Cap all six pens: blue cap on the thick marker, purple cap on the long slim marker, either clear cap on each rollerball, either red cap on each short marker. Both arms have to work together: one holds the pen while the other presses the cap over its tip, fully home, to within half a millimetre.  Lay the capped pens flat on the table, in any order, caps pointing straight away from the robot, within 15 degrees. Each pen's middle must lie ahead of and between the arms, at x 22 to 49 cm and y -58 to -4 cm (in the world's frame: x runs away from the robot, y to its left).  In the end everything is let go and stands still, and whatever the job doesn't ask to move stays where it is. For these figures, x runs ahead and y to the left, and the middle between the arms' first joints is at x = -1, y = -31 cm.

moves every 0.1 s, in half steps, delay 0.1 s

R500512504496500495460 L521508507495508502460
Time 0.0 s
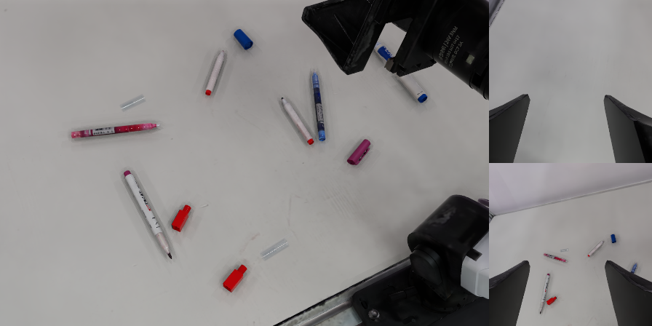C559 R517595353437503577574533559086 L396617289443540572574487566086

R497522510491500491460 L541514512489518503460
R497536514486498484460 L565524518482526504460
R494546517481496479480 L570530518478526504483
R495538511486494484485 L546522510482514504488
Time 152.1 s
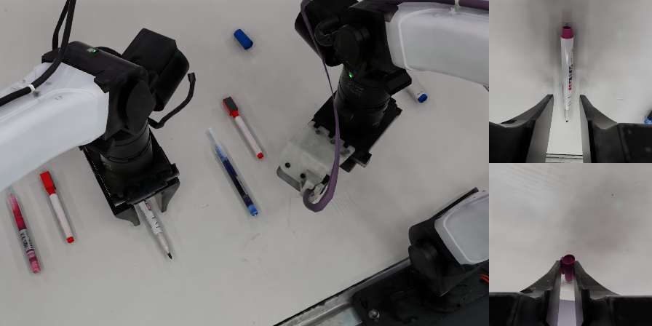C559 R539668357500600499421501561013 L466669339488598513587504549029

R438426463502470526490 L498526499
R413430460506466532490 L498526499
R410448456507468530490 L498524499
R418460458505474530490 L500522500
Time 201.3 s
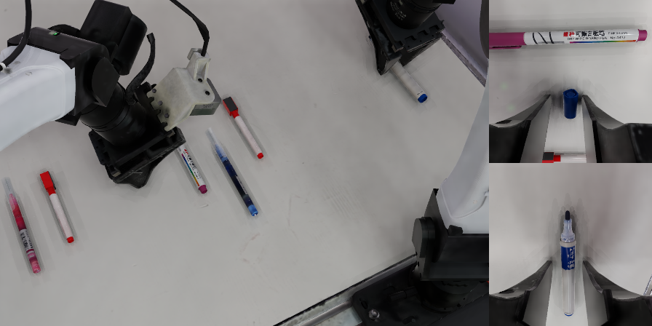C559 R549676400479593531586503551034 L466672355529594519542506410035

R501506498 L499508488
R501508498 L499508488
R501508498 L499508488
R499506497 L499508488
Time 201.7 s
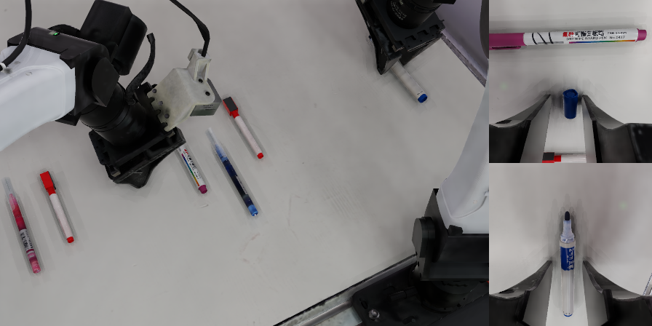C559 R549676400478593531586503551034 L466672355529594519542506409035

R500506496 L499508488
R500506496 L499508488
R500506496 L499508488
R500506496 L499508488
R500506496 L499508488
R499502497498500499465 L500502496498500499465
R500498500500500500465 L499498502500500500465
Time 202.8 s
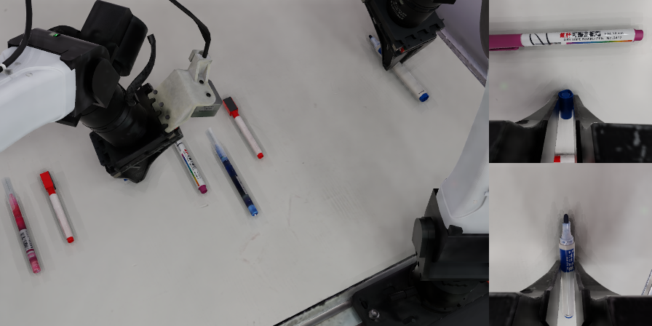C559 R549676401478592532586502551014 L467672355530594519541505409014

R498494495 L498498504
R500494496 L498496504
R500472496 L498472504
R500452496 L498448504
R496426494496504503490 L498432504497494496490
R495402502499506506490 L500424504496490491490
R473392495502510514490 L499430497490482484490
R452394480502516519490 L499438493485474477490
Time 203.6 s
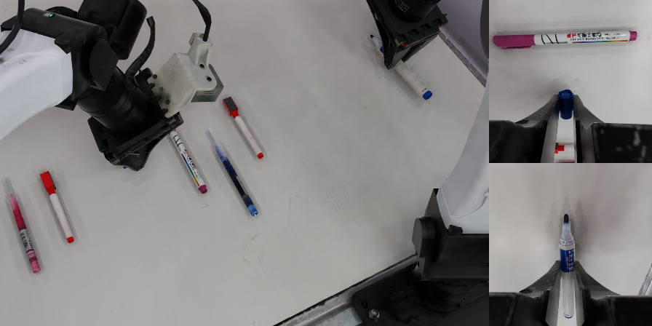C559 R549671399477594527586506551014 L467666356530593519542505409014

R449412472502516519490 L496450491485474477490
R436428463500516518490 L496450495486472475490
R421438461500514518490 L500448500487472473490
R416446459501512516490 L504446502488472471490
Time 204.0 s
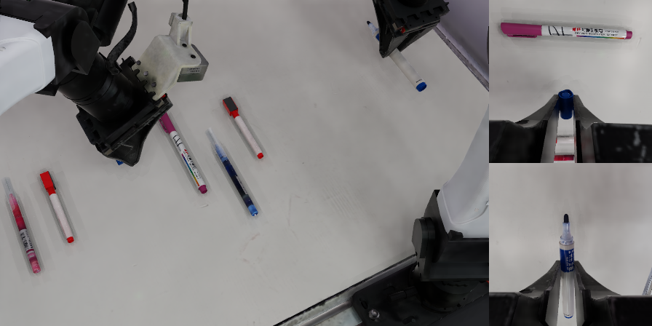C559 R544662395473592527588512546014 L465663356535592517552496415014

R413454451501514516490 L503444508487472469490
R414462444499514515490 L498448508485470468490
R419466447497514514490 L498450508487472469490
R418466449497514514490 L497458510485472468490
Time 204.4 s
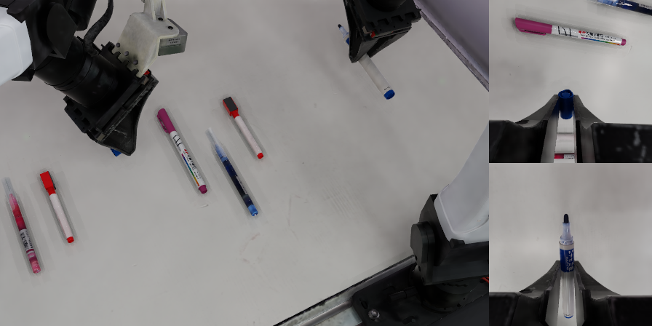C559 R532658389468591527588518543014 L464658358542589518561486422014

R417466451500516513490 L497462510485472468490
R422468451500516513490 L499462511485472468490
R420468450501516512490 L496464516485472468490
R422468455503518511490 L494466520485472468490
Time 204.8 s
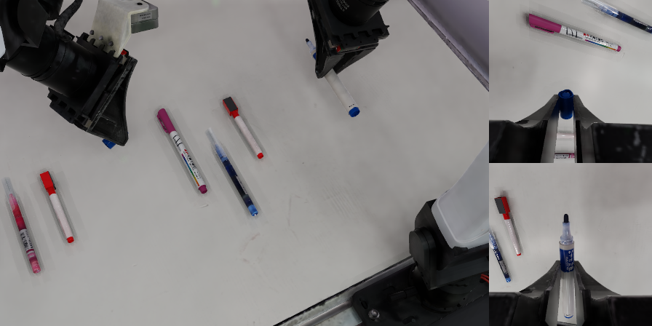C559 R520656381464590524588524541014 L461655360549585518569475432014

R427472462503518511490 L495468522487474469490
R424472463506518510490 L495468522487472469490
R424472465506520510490 L494468524488472467490
R426472469508518511490 L495466527490474468490
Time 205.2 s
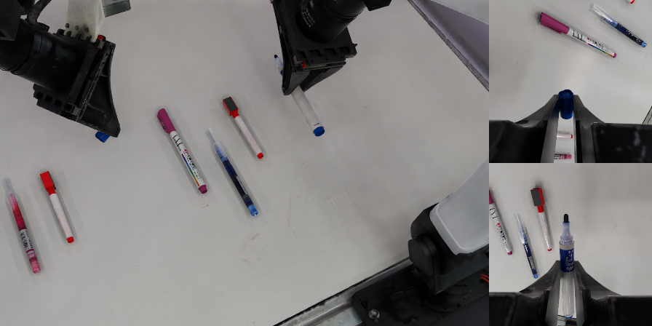C559 R508655372462589523588528538014 L458654362556581519574463444014

R423470467507520513490 L493466530491474466490
R423470467507520513490 L491468531489472465490
R425470470507520513490 L493468530491474466490
R422470469508520515490 L494468529491472466490
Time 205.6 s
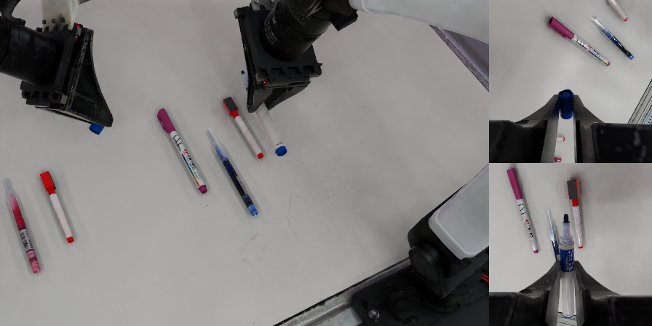C559 R497654365459589522588532535014 L454653365562576522576451457014

R422470469508522515490 L494468524491472466490
R424472472508520515490 L496472521490474468490
R421472470508520515490 L496476512488474467490
R418474471505522516490 L495472511490474468490
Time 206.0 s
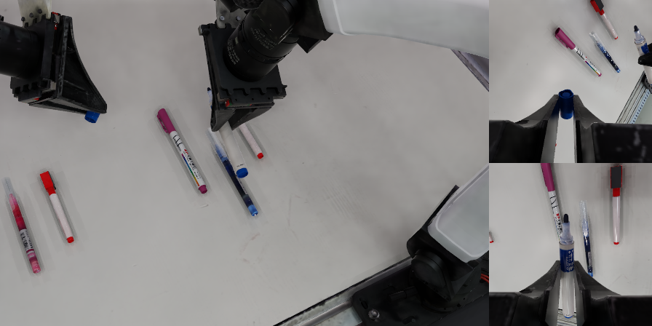C559 R486653357457587522588535532014 L452652368566570527575441470014

R419474474505522516490 L495472509491476469490
R413474473505522516490 L496460507494474468490
R406470476506522519490 L496448507497474467490
R406462481508522520490 L499442506499474468490
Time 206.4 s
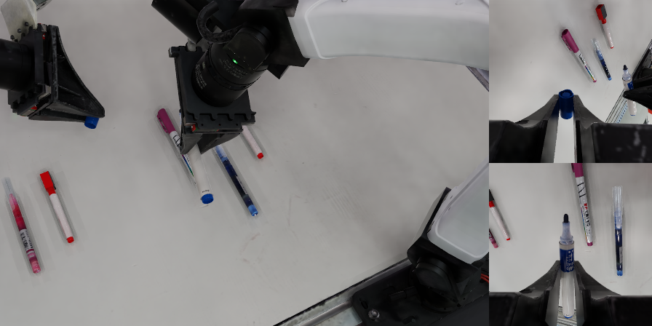C559 R477654350456587522589538527014 L450657368570566529571431487014

R400458480508522524490 L500430504503474468490
R400456480508522524490 L502426505505474469490
R404458482508522524490 L502428501506478471490
R423458492507520522490 L501430507507484477490
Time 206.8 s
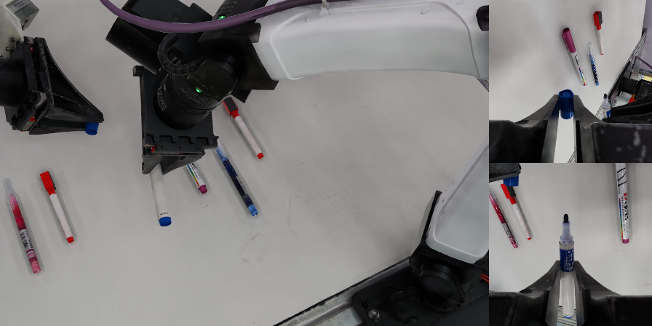C559 R466654343454585523588542523014 L449658366572560534564423501014

R432458496507518522490 L500436504510488480490
R437456499508518520490 L501440498510492485490
R437456497508516520490 L503444490509494487490
R439458496509514518490 L502442492511496488490
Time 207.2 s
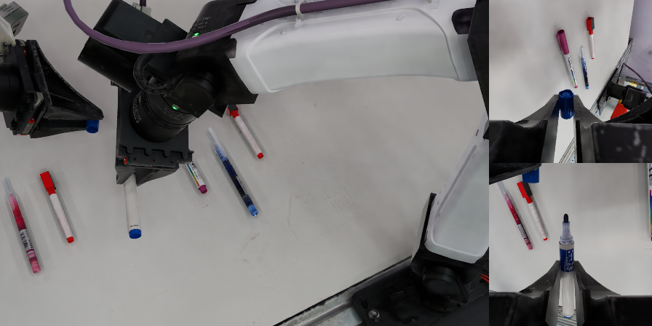C559 R460654340452584524587545518014 L449657365573557538559420507014

R446460499509512518490 L501442494513496489490
R451458504509512518490 L500446496513496489490
R453458503509512518490 L498448495512498490490
R452458502509510518490 L498448495512498490490
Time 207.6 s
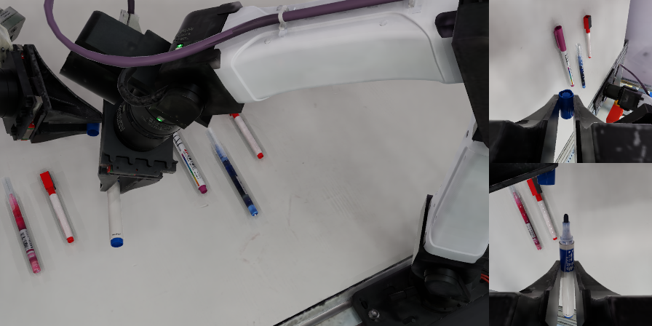C559 R456654338451583525587547516014 L450656364573556540557419509014

R453458500509510518490 L498448495512498490490
R453458503510510516490 L498448495511498492490
R461458507508510515490 L499446497511500492490
R464458509509508514490 L499448502513500493490
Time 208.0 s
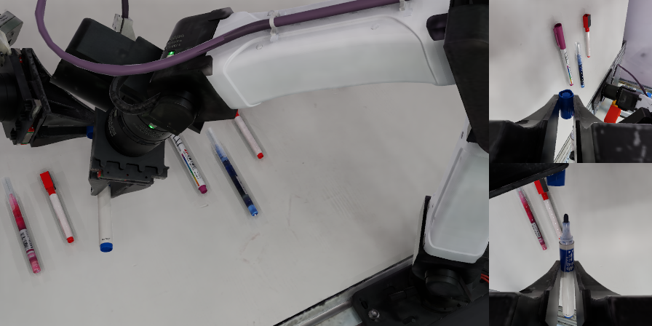C559 R453654337450583526586548515014 L450656363573555540556418510014

R470458509509508514490 L499450502513500493490
R470460509509508514490 L497450501513500493490
R473462509509508514490 L498450499513500493490
R473462509509506514490 L498454499510500494490
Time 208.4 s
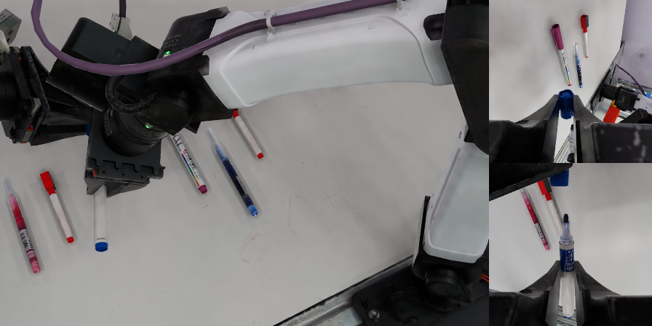C559 R453653337449582526586548515014 L449654363573554541556417509014

R476464508508506511490 L499468502509502496490
R483472507506504510490 L502488501
R490482506504502506490 L500506500
R499494502 L500510500
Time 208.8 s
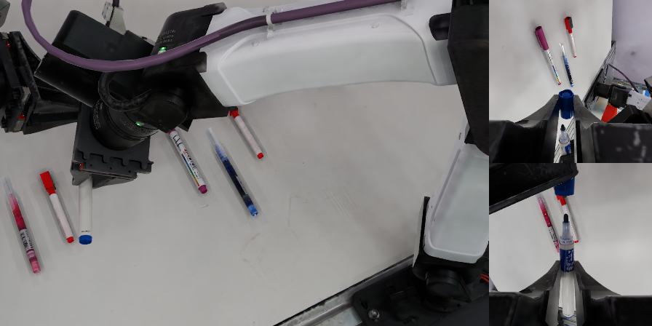C559 R449649338446579530584552514014 L449648363575550544553416504014

L500510500
R503498499 L500512500
L499510502
L499510502
R503498499 L500510500
L500510500
L500510500
L500510500
L500510500
L500506500
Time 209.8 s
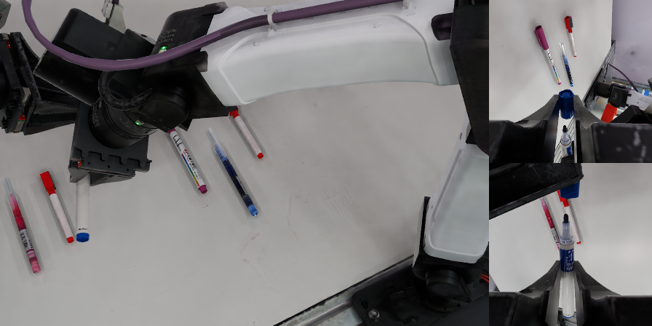C559 R449648338446578531584553514014 L449648363575550544553415505014

R503504499
R503504499
R503504499
R506502501496500500490
R510498503491500500490
R508498506492500498490
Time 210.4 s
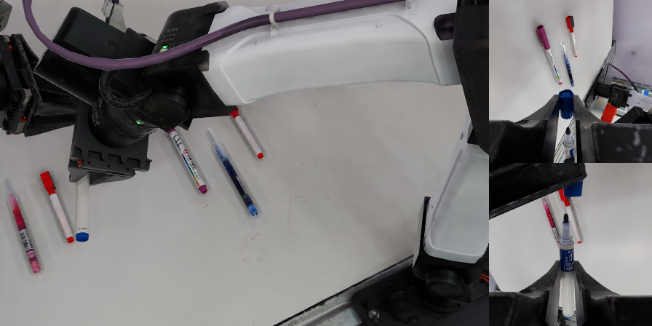C559 R449648338445578530583553514014 L449649363575550543553415505014

R509500509492500498490
R508502511
R507504508
R506502505
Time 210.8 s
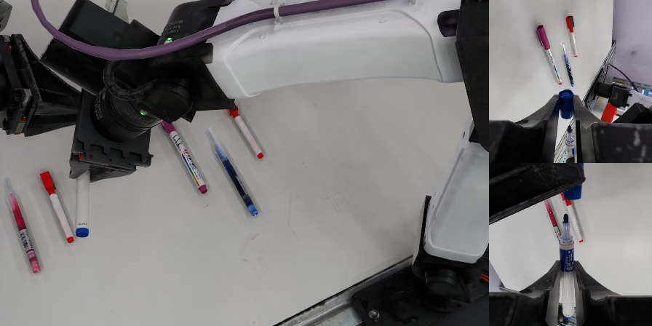C559 R449647339444578528583555512014 L449649363575550543553415505014

R505504503
R504504505
R504504505
R504504505
R504502505
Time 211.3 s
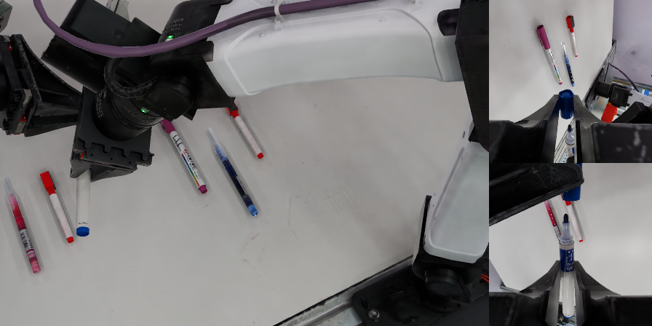C559 R449647339444578527583555512014 L449649363575550543553416505014

hold
hold
R496498500
R496500500
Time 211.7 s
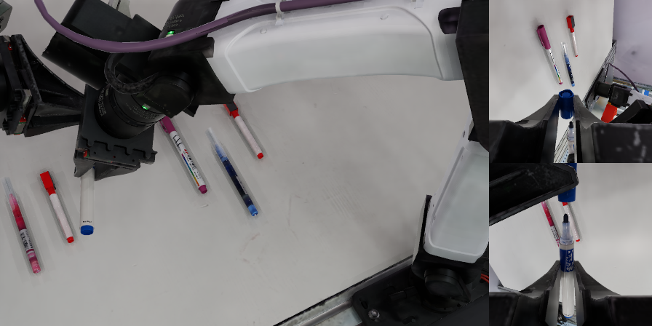C559 R450647339445579527584554512014 L449649363575550543553416505014

R497504501
R500506500
R500506500
R500506500
R500510500
R499514502
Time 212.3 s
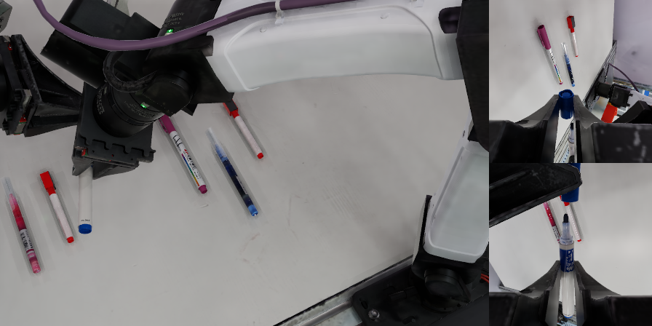C559 R450647339445579527583554512014 L449649363575550543553416505014

R499512502
R500508504
R500506504
R499504502
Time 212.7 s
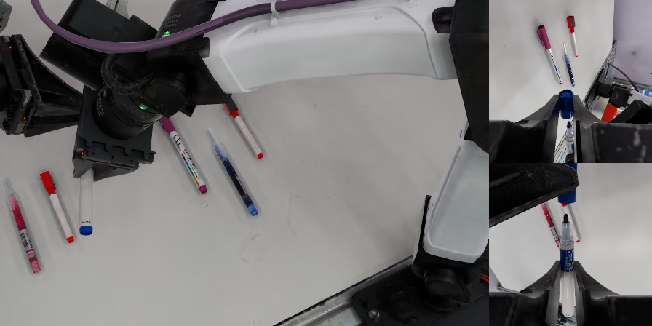C559 R450648340446580527584553512014 L449649363575550543553416505014

R499504502
R498504499
R498504499
R500506500
R503506499
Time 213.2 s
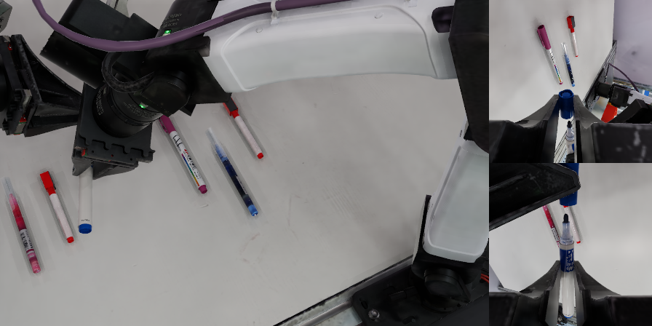C559 R449648340445579527584554512014 L449649363575550543553416505014

R503508499
R505508498
R503504499
R503502499
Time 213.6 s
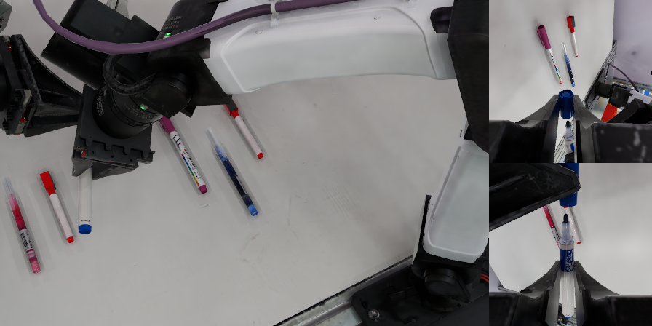C559 R449648340445579527583554512014 L449649363575550543553416505014

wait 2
R502498505
R500496509
R500496513
R498496517
R498494512
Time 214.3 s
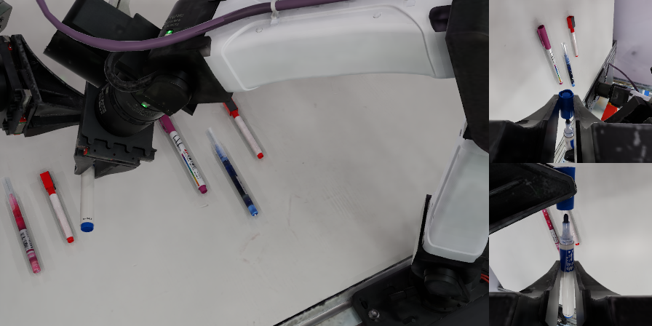C559 R450649341445579527584553512014 L449649363575550543553416505014

R495492509
R496490507
R496490507
R495490506
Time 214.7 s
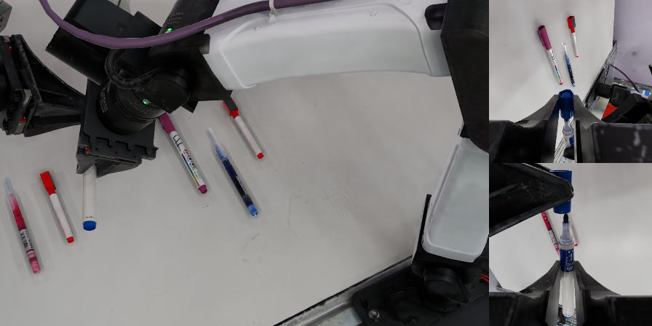C559 R450649341446580526584553512014 L449649363575550543554416505014

R495490506
R495490506
R496490507
R497490505
R499494502
hold
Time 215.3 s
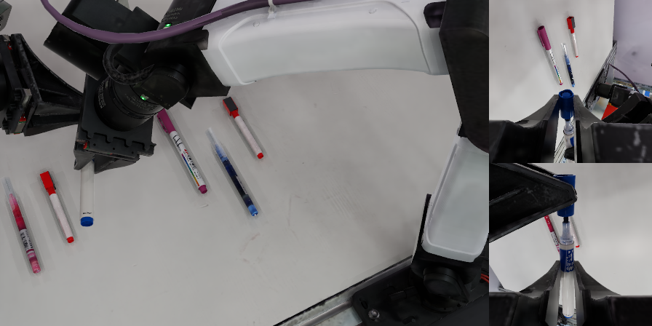C559 R449648342445579526584554512014 L449649363575550544554416505014

hold
hold
R498498504
R495498506
R495498506
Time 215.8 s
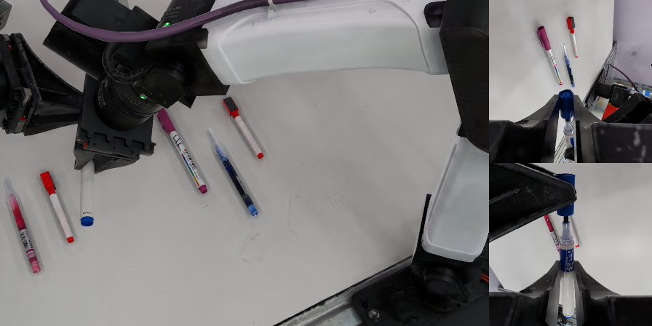C559 R450648342446580526584553512014 L449649363575550544554416505014

R495498504
R497498505
R498498504
R498498504
R496498503
R496498503
R496498503
R496498503
R496498503
R496498503
R496498503
R496498503
R497496510 L500500500
R498494517 L499500502
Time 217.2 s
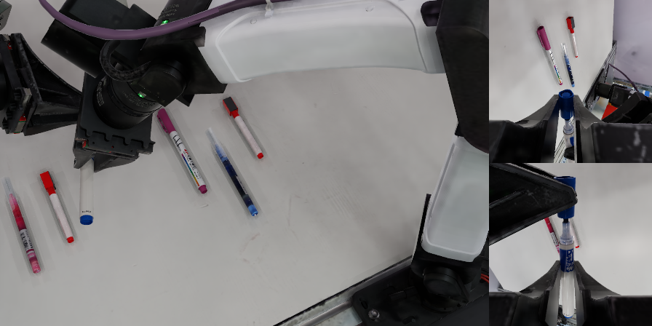C559 R449648343446580526584553512014 L449649363575550543554416505014

R497494523
R495496527
R496496529
R496496529
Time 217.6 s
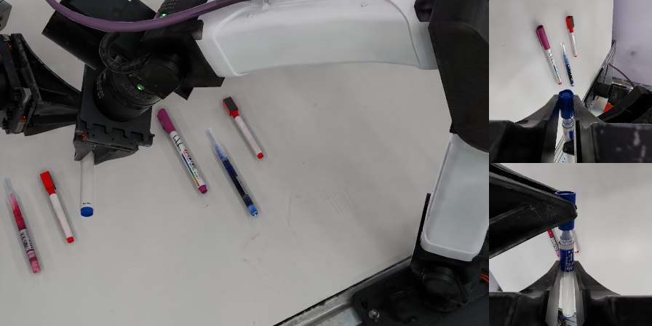C559 R449648346446580527584553513014 L449649363575550543553415505014

R495488545504506502490 L509504487495504497490
R495482567511514505490 L517506471488508494490
R497474593520524508490 L528510449480512487490
R499464619528532510490 L539512428469518482490
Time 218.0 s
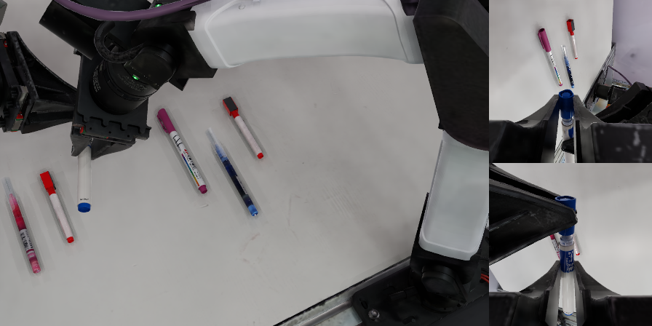C559 R448649347446580525584553514014 L448649364575550544553415506014

R499462614530534511490 L538514425468518484490
R502452640537542515490 L548514408460522477490
R501452638536542517490 L547514409460520477490
R503442664544550520490 L556514392454524472490
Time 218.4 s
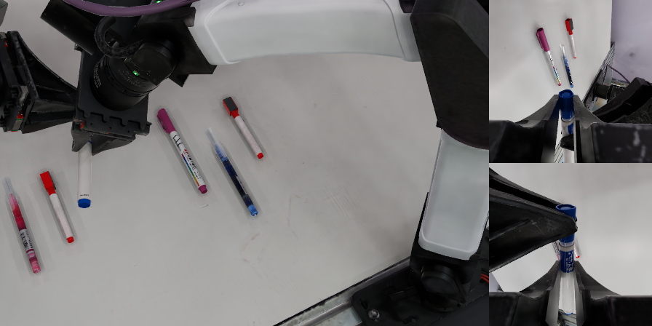C559 R448649348446580526584553514014 L449648364575549544553415505014

R504442662544548520490 L554514391454524472490
R503444657543548518490 L553516392454524472490
R503444657543548518490 L553516392453524473490
R503444655542548519490 L553516392453526473490
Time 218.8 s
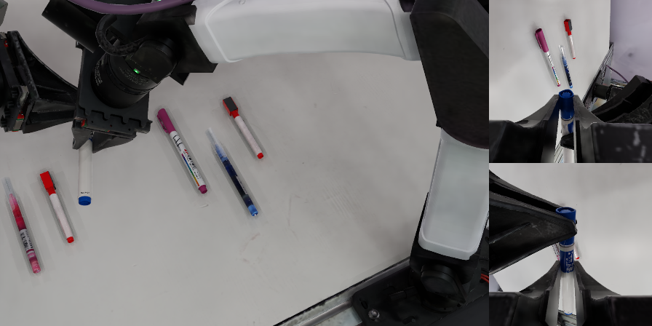C559 R448648349445580526584553514014 L449648364575548545552415505014

R503442657542548519490 L553516392453526473490
R503444655542548519490 L551516392453526473490
R503444655542548519490 L551516392453526473490
R502444654542548519490 L553514392453526473490
R503444655542548519490 L553516392453526473490
R503444655542548519490 L551516392453526473490
R503444655542548519490 L551514392453526473490
R503444655542548519490 L553516392453526473490
R503444655542548519490 L553516392453526473490
R500500500500500500490 L500500500500500500490
hold
R501498507 L502500496
R501498512 L503502495
R501498507 L503502499
R502498501 L503502504
R504498497 L503502508
R504498493 L503502513
R504498493 L502502510
R505500489 L504504506
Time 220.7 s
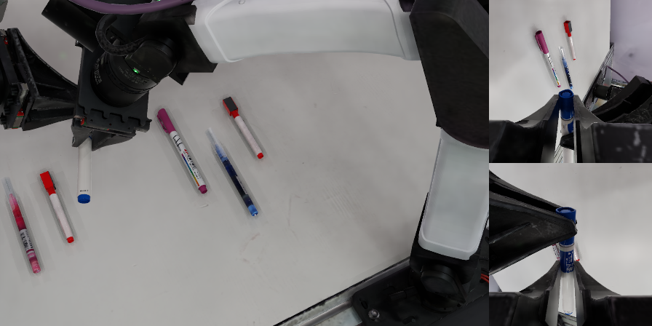C559 R448648350445579528584553514014 L449648365575548545553415504014

R507500490 L503506504
R507500490 L504506502495500497490
R507500490 L504506502495500497490
R505500489 L504506502495500497490
R507502490 L504506502
R507502490 L504506502
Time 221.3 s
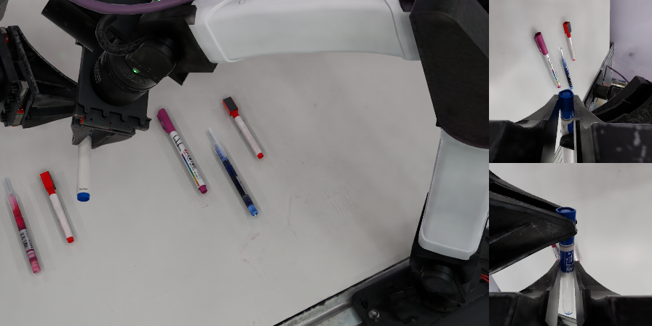C559 R448648351446579529584553514014 L449648365576548544552415503014

R506500488 L502506501
R505500489 L500504500
R503498490
R502498492 L496500503
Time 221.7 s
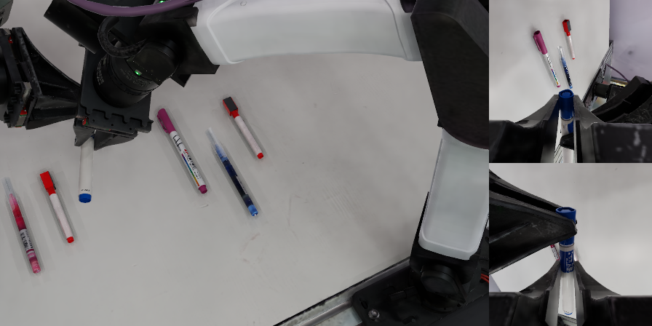C559 R448649350446579529584553512014 L450648365577548543552414503014

R500498491 L496502503
R499498493 L496500503
R499498493 L496502503
R498498495 L496500503
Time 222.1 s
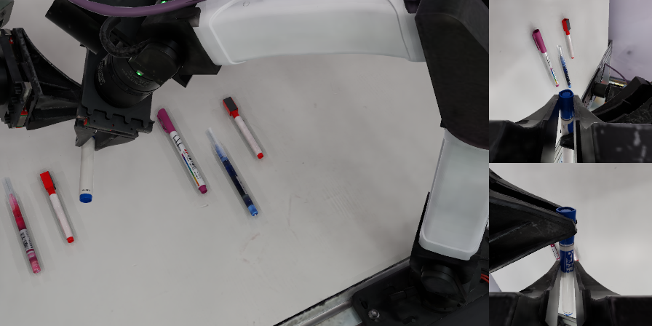C559 R449648350446579529584553512014 L450648365577548542551414505014

R498500495 L498500504
R498500495
R498500495
R498500495 L498500504
R498500495 L498500504
L498500504
hold
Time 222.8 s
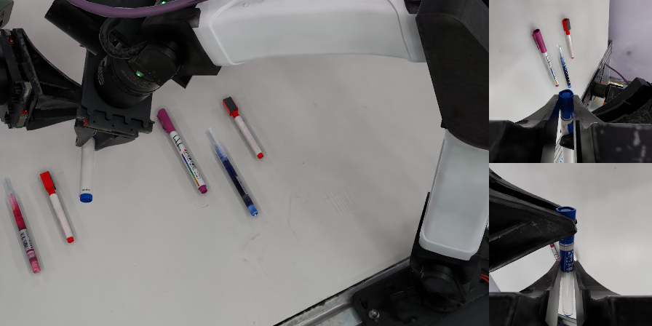C559 R449648350446579529584553512014 L450648365577548543551414505014

R500498504500500500490 L488494498502498501518
R501498512502504501490 L480488492502500501518
R501498512 L464480482502500501517
R502498517 L452468471
R510502523505502494490 L447458464504502502500
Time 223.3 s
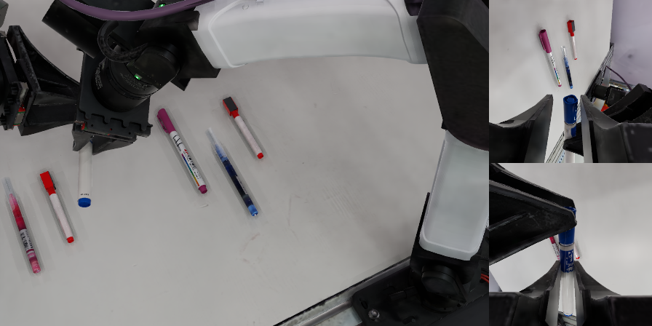C559 R448648348445579528584553513014 L447649364575550543552415509031

R519506532508496484490 L447450459506500505500
R531512541512490472490 L449444451505496507500
R537516546517482464490 L458442442504494509500
R545528552518478456490 L468448423501492512500
